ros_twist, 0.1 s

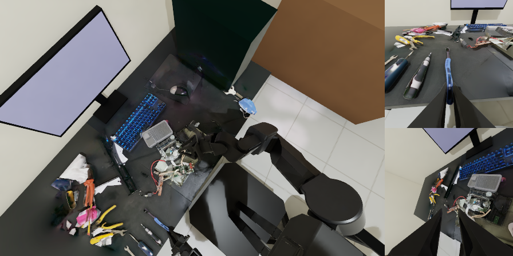R 460 -63 285, 63 60 -49, 19 -73 -66, 32. L 274 285 17, 94 0 -33, 0 -100 -1, 11. Camera 381 -26 961, 15 -19 -97, -78 -63 0

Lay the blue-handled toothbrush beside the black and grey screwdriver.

right_twist: {linear: {x: 0.000, y: 0.000, z: 0.000}, angular: {x: 0.00, y: 0.00, z: 0.00}}
right_gripper: {position: 0.033}
left_twist: {linear: {x: 0.002, y: 0.001, z: 0.008}, angular: {x: 0.00, y: 0.00, z: 0.00}}
left_gripper: {position: 0.000}
